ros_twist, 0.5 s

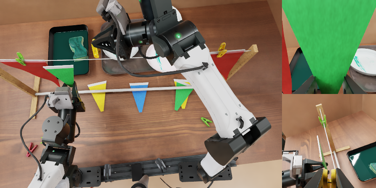R 351 94 404, 9 94 -33, 95 -18 -24, 14. L 309 229 206, 100 1 -9, 1 -100 -2, 28. Camera 50 -6 853, 32 -2 -95, -5 -100 0

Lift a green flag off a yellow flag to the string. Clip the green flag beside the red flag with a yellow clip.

right_twist: {linear: {x: -0.021, y: 0.122, z: -0.033}, angular: {x: 0.00, y: -0.21, z: 0.25}}
right_gripper: {position: 0.000}
left_twist: {linear: {x: 0.002, y: 0.001, z: -0.001}, angular: {x: 0.00, y: -0.01, z: 0.00}}
left_gripper: {position: 0.013}
